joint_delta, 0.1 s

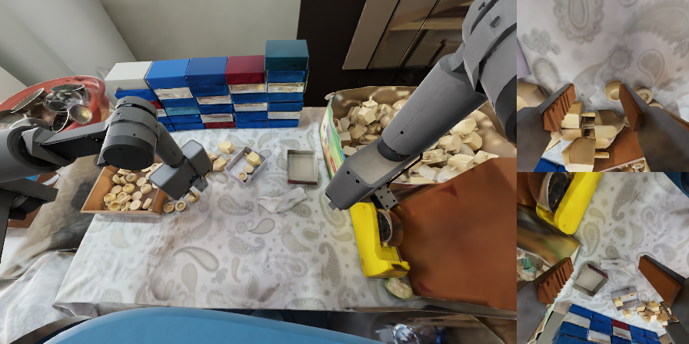R joints 49 81 -87 -64 -95 40, 383 -135 200, -1 0 -100, -64 77 1, 68. L joints -26 57 -103 -93 91 48, 424 244 59, 0 0 -100, -87 49 0, 44. Base. Head 7 60. Camera 227 9 541, 49 11 -87, 13 -99 -5

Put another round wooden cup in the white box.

L498407406498499311501 B500500500 E500499
